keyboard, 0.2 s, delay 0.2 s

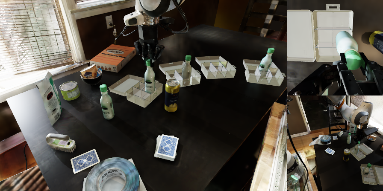R 12 353 699, 1 100 0, 81 -1 -59, 28. Camera 546, -2 60 80, 100 3 0

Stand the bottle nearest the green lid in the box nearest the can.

> f7 x28
